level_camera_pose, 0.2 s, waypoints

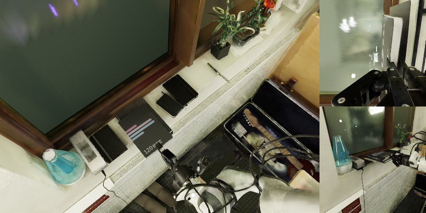R -5 894 282, -63 -1 77, 1 100 2, 10. Camera 944, 0 89 46, 100 0 0
R499723320437499577501600502010

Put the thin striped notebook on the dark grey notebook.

R503725324434496575497600503000
